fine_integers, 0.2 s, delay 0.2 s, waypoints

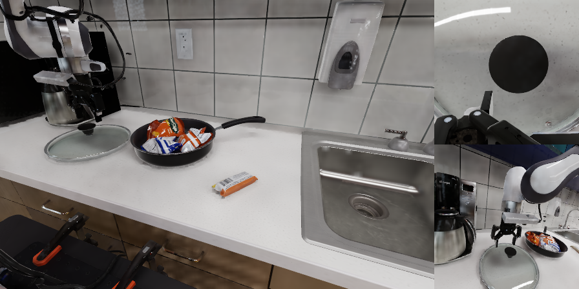R 523 361 75, -3 1 -100, 1 100 1, 88. Camera 9 -328 361, 83 31 -47, 35 -94 0
52296,36072,7510,-86,-31067,-141,8760

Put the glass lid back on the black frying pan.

49517,34504,8046,-472,-31408,26,8724
